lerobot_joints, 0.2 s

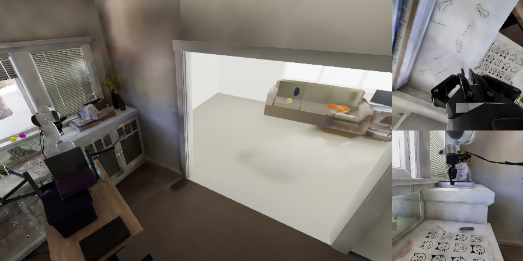R joints 3 5 -10 -115 -2 122 -49, 573 -86 261, 2 -4 -100, -68 73 -4, 20. Camera -2008 -5 1477, 63 -58 -52, -68 -73 0
{"j1.pos": 2.6, "j2.pos": 5.1, "j3.pos": -10.5, "j4.pos": -115.1, "j5.pos": -1.7, "j6.pos": 122.1, "j7.pos": -49.3, "grip.pos": 23}

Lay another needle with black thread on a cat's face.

{"j1.pos": 1.8, "j2.pos": 7.7, "j3.pos": -10.4, "j4.pos": -110.5, "j5.pos": 1.0, "j6.pos": 118.3, "j7.pos": -53.7, "grip.pos": 23}
